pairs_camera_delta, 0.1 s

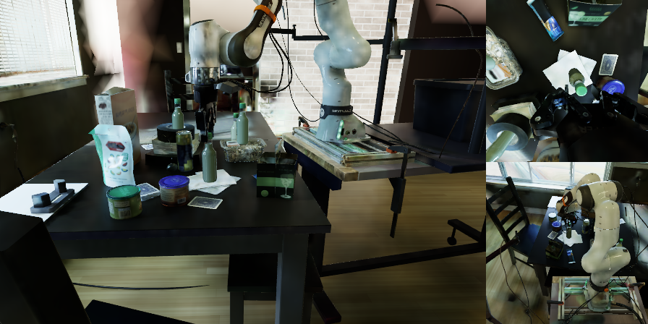R -115 -80 1009, 0 95 32, -20 31 -93, 60. Camera 402, 0 -95 -32

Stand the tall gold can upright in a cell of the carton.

position x=-10 y=-55 z=-2 rotation rx=-0.5 ry=+0.3 rz=+0.2 grip=+19
